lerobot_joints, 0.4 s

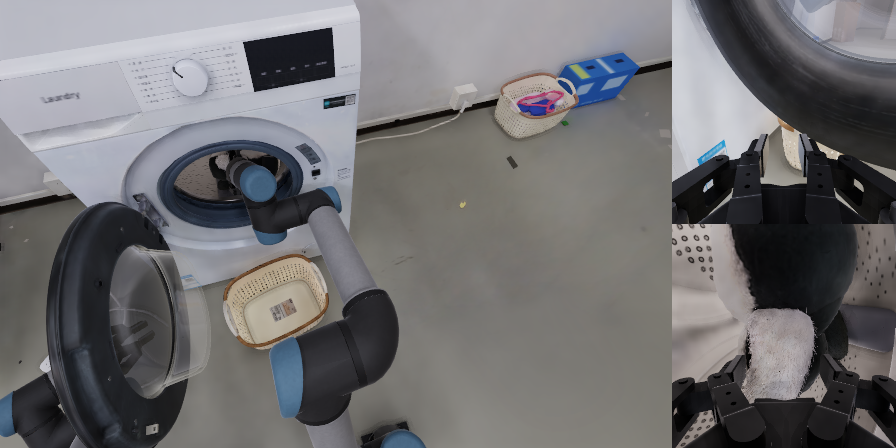R joints -176 -62 77 -159 -78 108, 819 -10 378, 77 26 -58, -63 26 -73, 66. L joints -162 -82 133 -174 -161 56, 440 290 267, 46 -85 -27, -88 -47 0, 28. Camera 78 -111 1196, 49 -14 -86, -28 -96 0
{"right_j1.pos": -176.3, "right_j2.pos": -61.8, "right_j3.pos": 76.9, "right_j4.pos": -159.1, "right_j5.pos": -78.0, "right_j6.pos": 107.8, "right_grip.pos": 78, "left_j1.pos": -162.1, "left_j2.pos": -81.7, "left_j3.pos": 133.4, "left_j4.pos": -173.7, "left_j5.pos": -161.4, "left_j6.pos": 56.4, "left_grip.pos": 33}

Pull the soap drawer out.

{"right_j1.pos": -175.6, "right_j2.pos": -65.5, "right_j3.pos": 81.0, "right_j4.pos": -163.1, "right_j5.pos": -79.1, "right_j6.pos": 106.6, "right_grip.pos": 77, "left_j1.pos": -162.1, "left_j2.pos": -81.7, "left_j3.pos": 133.4, "left_j4.pos": -173.7, "left_j5.pos": -161.4, "left_j6.pos": 56.4, "left_grip.pos": 33}
